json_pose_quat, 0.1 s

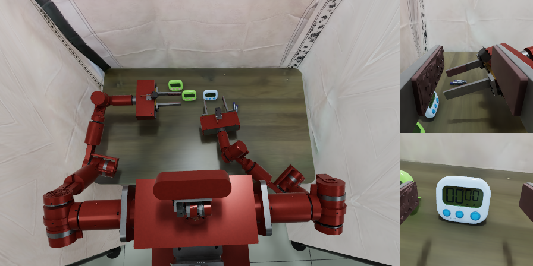R 497 -95 78, 95 11 -28, 12 -99 1, 82. L 458 65 197, 1 -100 -3, -100 -1 0, 38. Camera -16 -18 1202, 30 0 -95, -4 -100 -1
{"right": {"position": [0.497, -0.095, 0.078], "rotation": [0.033, -0.800, -0.052, -0.597], "gripper": 0.082}, "left": {"position": [0.458, 0.065, 0.197], "rotation": [0.491, 0.510, -0.506, 0.492], "gripper": 0.038}}

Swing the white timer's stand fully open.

{"done": true}
